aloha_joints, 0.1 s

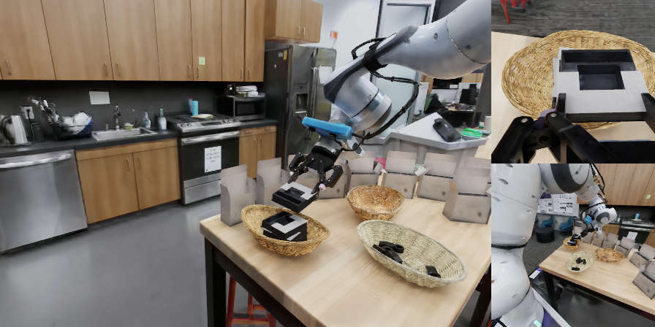R joints -18 23 8 -99 42 99 46, 595 62 134, -15 73 -66, 96 27 8, 73. Camera 77 516 423, 84 -45 -31, -47 -88 1
[-0.311, 0.396, 0.136, -1.735, 0.731, 1.722, 0.802, 0.83]

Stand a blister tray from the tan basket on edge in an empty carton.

[-0.305, 0.301, 0.116, -1.737, 0.612, 1.846, 0.636, 0.71]
